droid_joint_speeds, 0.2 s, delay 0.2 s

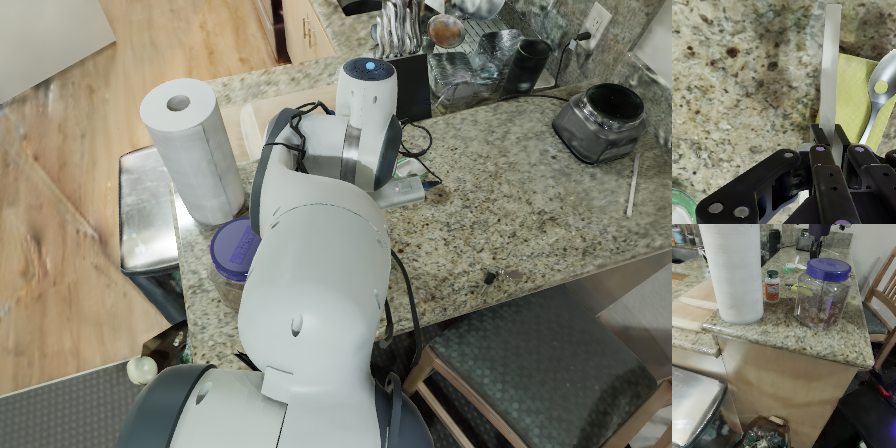R joints 11 11 9 -107 -2 116 -26, 570 201 86, -1 -2 -100, -71 70 0, 10. Camera 134 -2 804, 46 27 -84, 51 -86 0

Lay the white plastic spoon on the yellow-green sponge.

[0.01, 0.09, -0.01, -0.06, -0.02, 0.12, 0.11, 1.00]
